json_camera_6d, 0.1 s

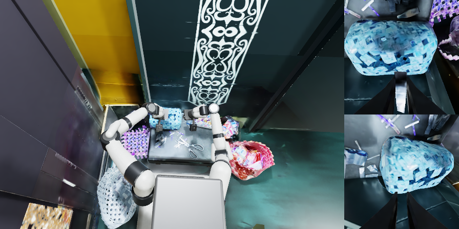R 85 16 1353, -45 20 87, -89 1 -46, 13. L -75 10 1332, 0 17 99, -100 -6 1, 15. Camera 1340, 0 -51 -86
{"right": {"position": [0.085, 0.016, 1.353], "rotation": [0.102, 0.980, -0.170, -0.889, 0.013, -0.458], "gripper": 0.013}, "left": {"position": [-0.075, 0.010, 1.332], "rotation": [-0.061, 0.984, -0.167, -0.998, -0.061, 0.007], "gripper": 0.015}}

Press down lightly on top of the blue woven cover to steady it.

{"right": {"position": [0.049, -0.008, 1.381], "rotation": [0.133, 0.986, -0.101, -0.835, 0.056, -0.548], "gripper": 0.000}, "left": {"position": [-0.067, 0.003, 1.342], "rotation": [0.003, 0.989, -0.150, -1.000, 0.000, -0.016], "gripper": 0.011}}
